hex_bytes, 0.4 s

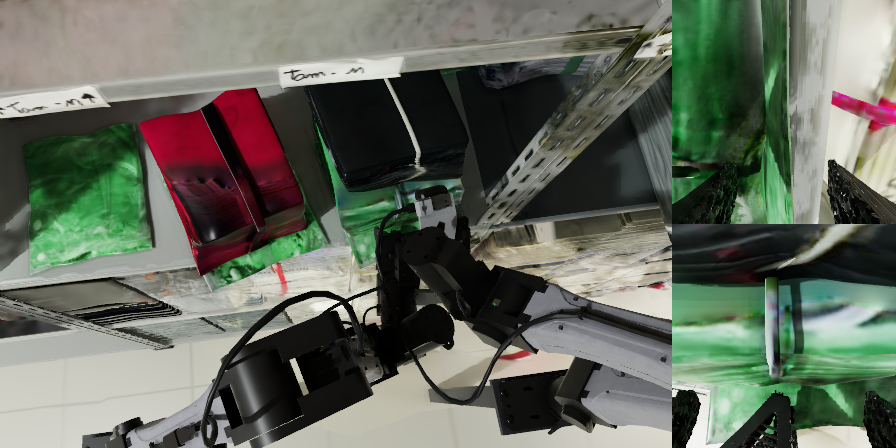R 110 739 239, -29 65 70, 95 14 27, 94. L 101 818 234, 2 23 97, 7 97 -23, 53. Camera 824, 0 95 32, 100 0 0

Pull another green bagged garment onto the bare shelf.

8037FA80180E7FC7FA0007F580D80E7FC7FC810DAF
